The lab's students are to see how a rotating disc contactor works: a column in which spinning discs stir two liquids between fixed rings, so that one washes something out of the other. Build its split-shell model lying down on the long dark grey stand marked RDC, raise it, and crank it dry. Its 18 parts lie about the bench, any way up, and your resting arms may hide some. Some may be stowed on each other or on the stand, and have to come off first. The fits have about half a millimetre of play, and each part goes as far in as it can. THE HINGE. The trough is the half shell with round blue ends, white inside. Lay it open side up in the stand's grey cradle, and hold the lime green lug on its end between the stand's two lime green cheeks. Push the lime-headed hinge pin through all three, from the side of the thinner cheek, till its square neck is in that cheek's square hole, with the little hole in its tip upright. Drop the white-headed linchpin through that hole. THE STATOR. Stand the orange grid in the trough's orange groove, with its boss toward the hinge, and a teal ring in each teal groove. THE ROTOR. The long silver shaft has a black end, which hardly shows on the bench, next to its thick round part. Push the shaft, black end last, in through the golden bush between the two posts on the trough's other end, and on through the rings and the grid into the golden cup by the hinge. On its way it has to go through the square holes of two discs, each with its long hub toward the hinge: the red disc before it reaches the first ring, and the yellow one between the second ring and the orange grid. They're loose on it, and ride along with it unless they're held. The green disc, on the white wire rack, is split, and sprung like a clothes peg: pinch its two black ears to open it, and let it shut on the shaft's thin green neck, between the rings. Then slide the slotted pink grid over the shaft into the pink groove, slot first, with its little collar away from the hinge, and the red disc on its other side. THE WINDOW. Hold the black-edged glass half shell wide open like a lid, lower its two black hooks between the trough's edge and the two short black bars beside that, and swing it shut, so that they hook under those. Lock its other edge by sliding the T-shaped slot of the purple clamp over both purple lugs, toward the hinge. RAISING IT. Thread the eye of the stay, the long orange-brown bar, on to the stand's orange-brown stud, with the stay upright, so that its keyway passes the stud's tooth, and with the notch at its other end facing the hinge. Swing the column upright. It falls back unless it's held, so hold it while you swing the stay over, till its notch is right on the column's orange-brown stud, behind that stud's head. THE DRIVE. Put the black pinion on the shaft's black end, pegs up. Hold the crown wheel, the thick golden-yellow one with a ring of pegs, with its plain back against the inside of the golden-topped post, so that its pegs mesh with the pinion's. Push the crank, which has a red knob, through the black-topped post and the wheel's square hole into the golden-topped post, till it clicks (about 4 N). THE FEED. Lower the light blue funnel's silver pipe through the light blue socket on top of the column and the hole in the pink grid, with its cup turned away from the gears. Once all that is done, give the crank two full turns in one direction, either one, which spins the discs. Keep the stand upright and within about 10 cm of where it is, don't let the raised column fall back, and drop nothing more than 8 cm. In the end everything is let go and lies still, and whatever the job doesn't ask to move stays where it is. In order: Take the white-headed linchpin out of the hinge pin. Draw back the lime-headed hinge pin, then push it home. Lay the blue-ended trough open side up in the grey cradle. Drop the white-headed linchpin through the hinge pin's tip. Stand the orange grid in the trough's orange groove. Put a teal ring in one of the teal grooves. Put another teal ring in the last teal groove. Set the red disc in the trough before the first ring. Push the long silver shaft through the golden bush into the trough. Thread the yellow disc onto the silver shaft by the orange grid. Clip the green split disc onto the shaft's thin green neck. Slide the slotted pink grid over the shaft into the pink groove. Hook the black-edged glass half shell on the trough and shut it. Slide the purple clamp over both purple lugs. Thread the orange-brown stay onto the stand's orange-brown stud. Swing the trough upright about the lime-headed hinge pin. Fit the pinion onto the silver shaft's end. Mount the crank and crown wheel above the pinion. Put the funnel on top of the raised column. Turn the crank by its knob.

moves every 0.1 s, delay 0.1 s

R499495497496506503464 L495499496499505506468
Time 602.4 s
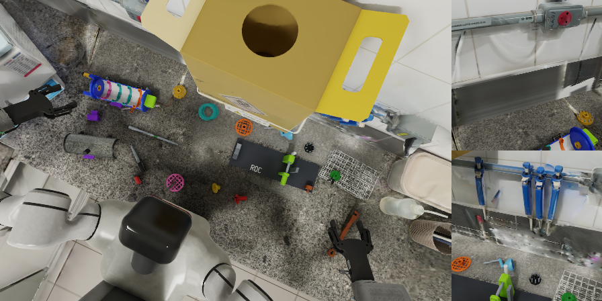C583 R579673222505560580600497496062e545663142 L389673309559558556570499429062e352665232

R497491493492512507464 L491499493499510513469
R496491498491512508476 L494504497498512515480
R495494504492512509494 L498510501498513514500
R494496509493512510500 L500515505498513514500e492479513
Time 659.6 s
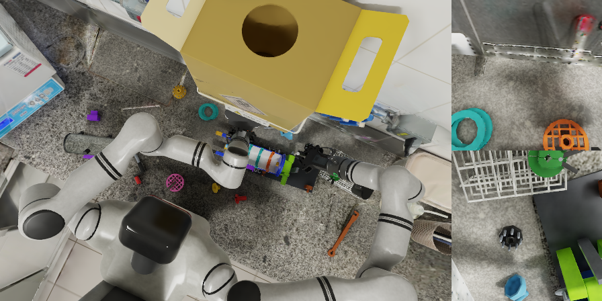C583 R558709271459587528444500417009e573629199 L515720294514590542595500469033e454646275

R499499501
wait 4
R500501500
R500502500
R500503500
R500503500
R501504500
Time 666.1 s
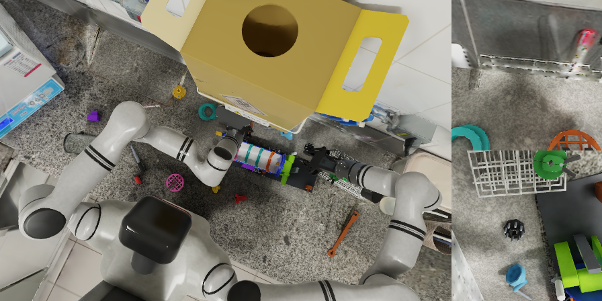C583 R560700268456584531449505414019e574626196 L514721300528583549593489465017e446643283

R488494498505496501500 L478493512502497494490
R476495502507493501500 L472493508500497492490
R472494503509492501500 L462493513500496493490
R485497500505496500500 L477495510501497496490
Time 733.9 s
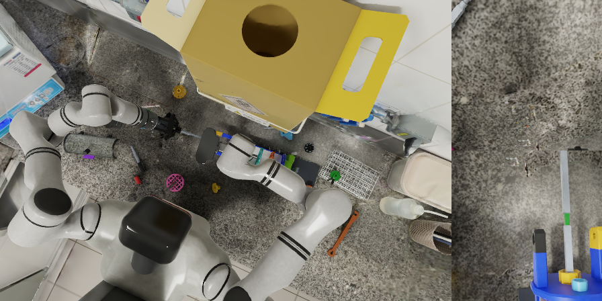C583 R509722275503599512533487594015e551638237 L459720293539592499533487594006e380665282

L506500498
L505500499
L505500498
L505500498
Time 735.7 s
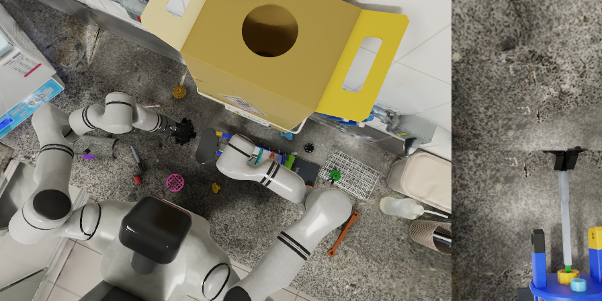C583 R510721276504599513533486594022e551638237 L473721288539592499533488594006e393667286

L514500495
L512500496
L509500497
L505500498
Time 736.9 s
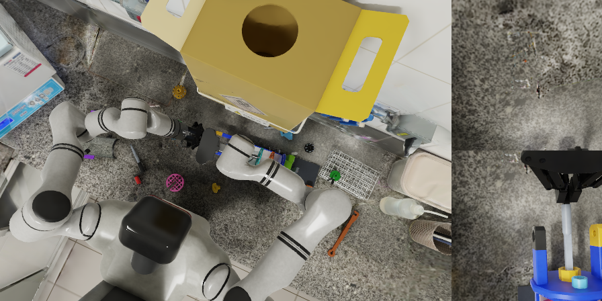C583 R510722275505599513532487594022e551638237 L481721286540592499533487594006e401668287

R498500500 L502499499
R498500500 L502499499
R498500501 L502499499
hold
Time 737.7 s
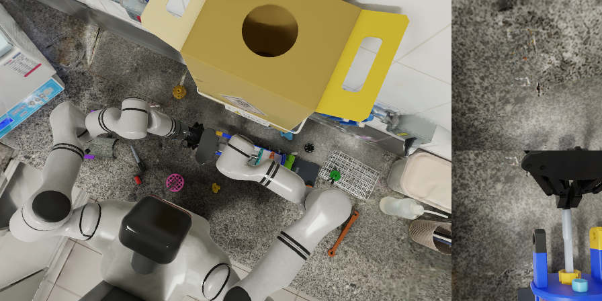C583 R510722275504599513532486594022e551637237 L482721285540592499533487594006e401668287

hold
R500493499
R500485498
R500474499
R501468500
R500469499499496504500
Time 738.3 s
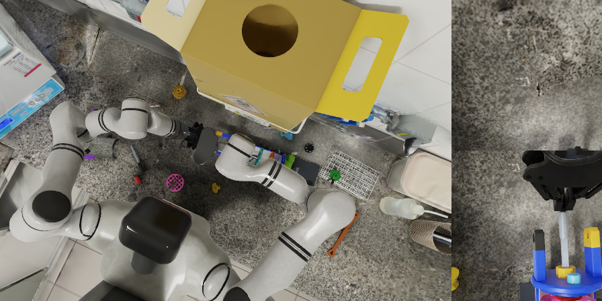C583 R509714275504599513533487594022e551634236 L482721285540592499533487594006e401668287

R499474496498492508500
R500489490499491511500
R499502485499490512500
R500512477499490513500
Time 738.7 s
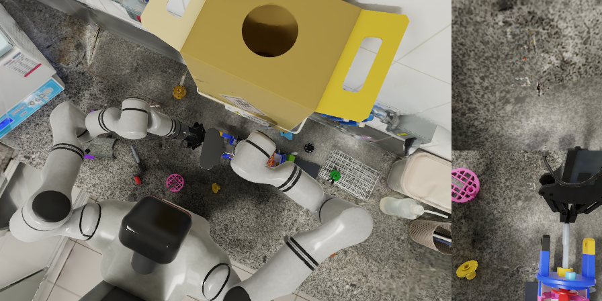C583 R508706272490599511520492598022e557632231 L482721285540592499533487594006e401668287

R499515474499490514500e525529465
R500519470498490514500e521531463
R498520468497491514500
R499512479498496509500
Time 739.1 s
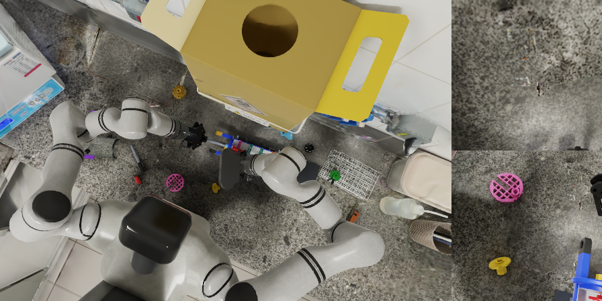C583 R507712261469595506504495600022e566642218 L482721285540592499533487594006e401668287

R499511481497496508500
R497513478497493509500
R498514478497495508500
R496513484498496507500
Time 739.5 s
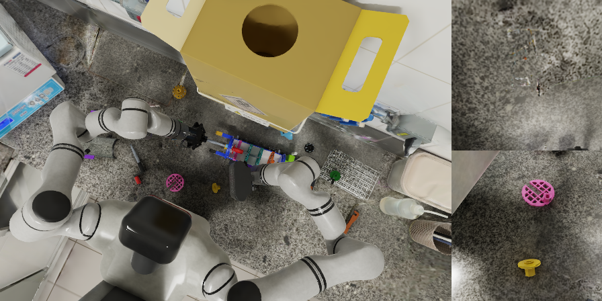C583 R506717252457590499495499600022e569648209 L482721285540592499533487594006e401668287

R496512488498497506500
R496511490499498505500
R496509491499498504500
R497507493499498503500
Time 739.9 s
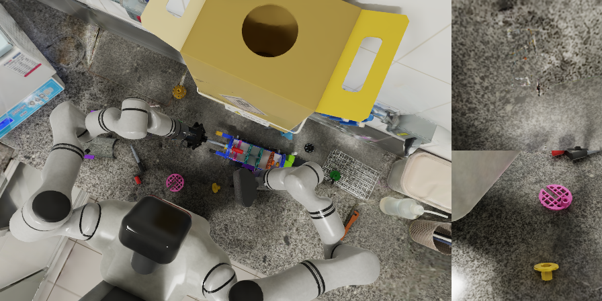C583 R504722248450587496490499599022e569653204 L482721285540592499533487594006e401668287

R497506494
R498505495499499502500
R498505495
R498505495499499502500
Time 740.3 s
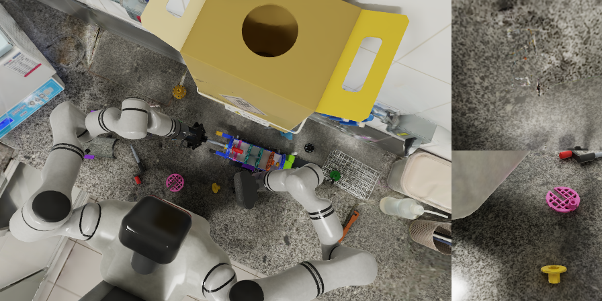C583 R503724246448585494488500599022e568655203 L482721285540592499533487594006e401668287

R498505495
R499504496500499501500
R499503498
R500502499
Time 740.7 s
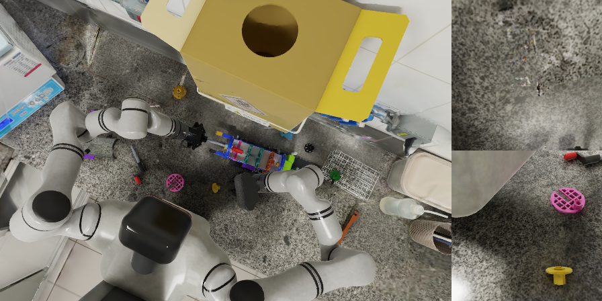C583 R503725245446584493486499599022e568656202 L482721285540592499533487594006e401668287

hold
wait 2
R489503498499500500505
R480505497499500500505
R478504497
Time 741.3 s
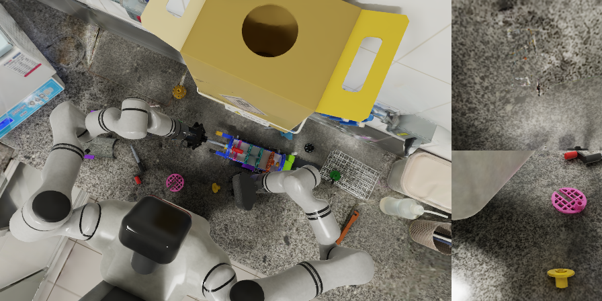C583 R500726244447584492487500599024e568657202 L482721285540592499533487594006e401668287

R485507498
R490509499
R493509499
R494507499
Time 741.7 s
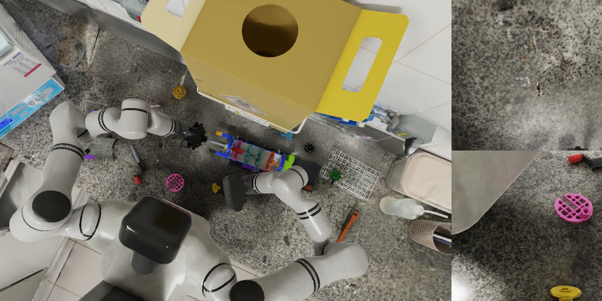C583 R495729243446584492486500599026e566660204 L482721285540592499533487594006e401668287

R495506499
R496505500
R497504500
R497504500
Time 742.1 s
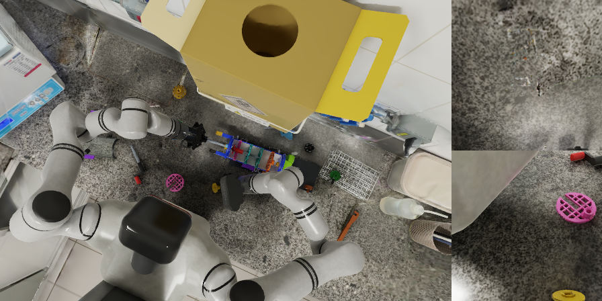C583 R493731243446584492486500599026e565662204 L482721285540592499533487594006e401668287

R497505499
R497504499
R499502500
hold
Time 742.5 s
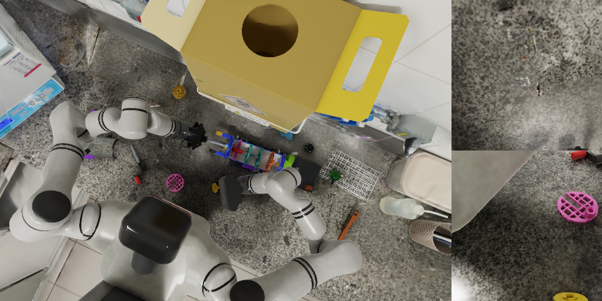C583 R492733243446584492486500599026e564662204 L482721285540592499533487594006e401668287

hold
hold
R500500500500501500474
R500500500500501500474
R500500500501500500486
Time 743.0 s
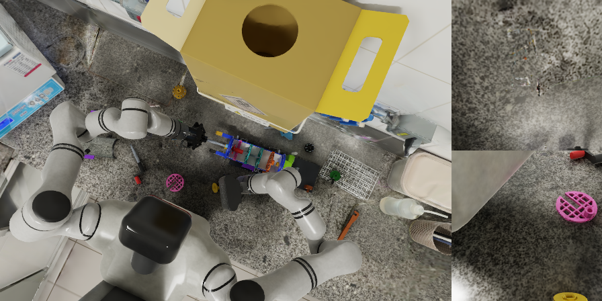C583 R492733243446584493487500599014e564663204 L482721285540592499533487594006e401668287

R500500500501500500487
R500500500500500500487
R500500500500500500487
hold
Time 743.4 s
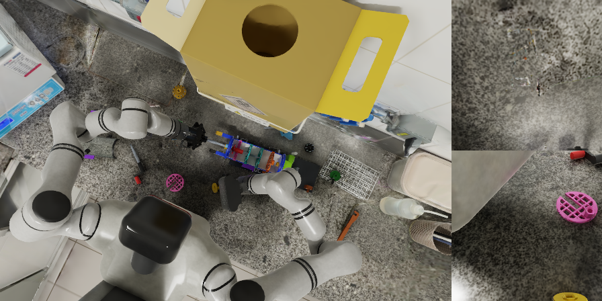C583 R492733243446584493486500599014e565662204 L482721285540592499533487594006e401668287

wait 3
R500491500
R500482500
R506469504500503496490
R513462507500505492490
R526462515501507488490
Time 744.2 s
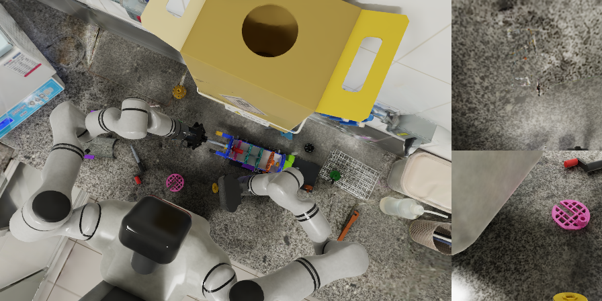C583 R493724243449586494491501600014e566657206 L482721285540592499533487594006e401668287

R536466520500509485490
R535474520501508486490
R531481519502507489490
R529484517501507490490e500483507
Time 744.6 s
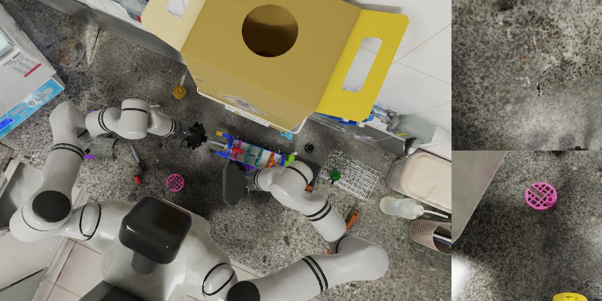C583 R506712250465594500503501600014e569643212 L482721285540592499533487594006e401668287

R530485518501508490490e499485508
R530486518502508490490
R529487517502508490490
R528490517503508490490
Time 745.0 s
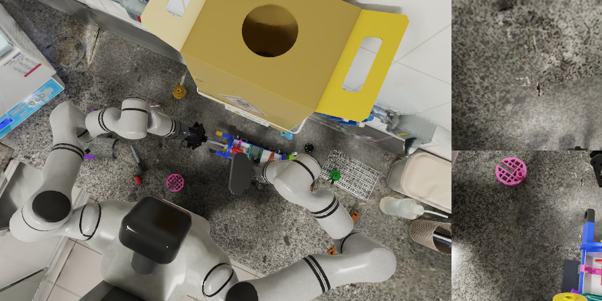C583 R518706257479598504515499599014e568636214 L482721285540592499533487594006e401668287

R526494516503507490490
R523495513502506492490
R516496509502504495490
R512502507501504495490
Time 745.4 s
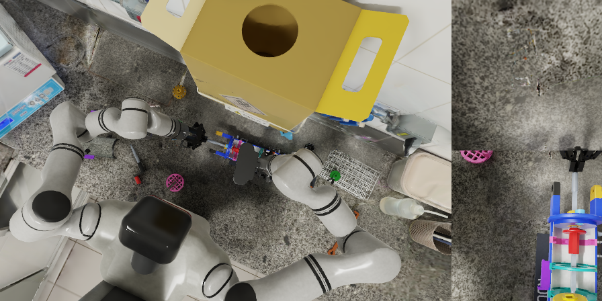C583 R528704263491599509524493597014e568632216 L482721285540592499533487594006e401668287

R510506505501505495490
R507506505501504496490
R506506504501502497490
R504505504501501497490
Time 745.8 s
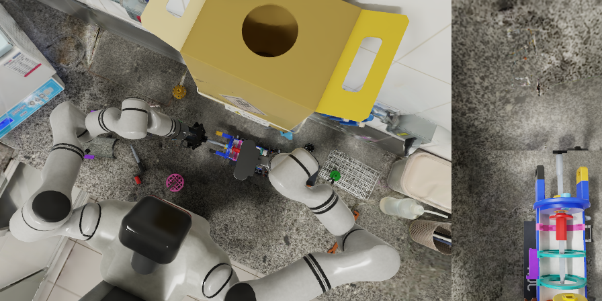C583 R532705265499599511529490595014e567631217 L482721285540592499533487594006e401668287

R503504502501502498490
R502503502501501498490
R503503502500501498490
R503503503500501498490
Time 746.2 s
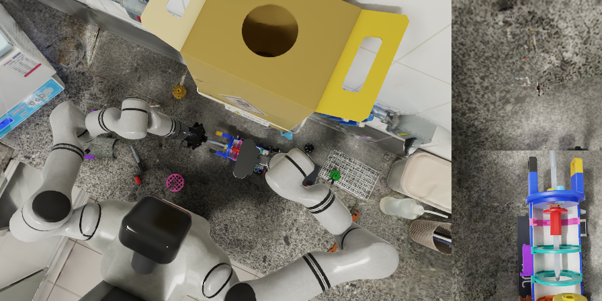C583 R534707266502599512531488594014e567632217 L482721285540592499533487594006e401668287

R503503503
R501502501
hold
hold
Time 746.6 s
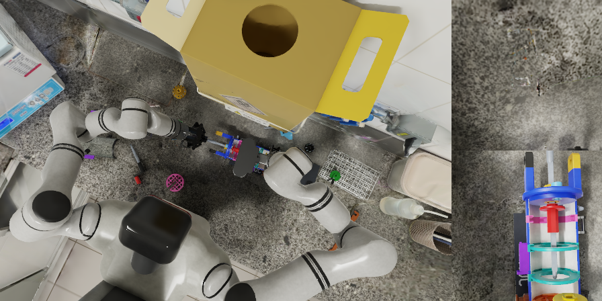C583 R535708267504599513532487594014e567632218 L482721285540592499533487594006e401668287

hold
R499507500500501500490
R499514500
R498518499
R498517500
R499513500
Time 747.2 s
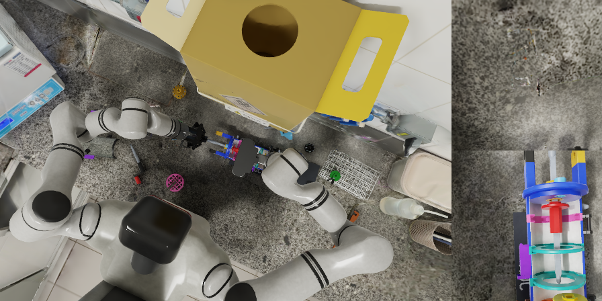C583 R535713267504599513533487594014e566635218 L482721285540592499533487594006e401668287

R499511500
R500510500
R499508499
R499507500
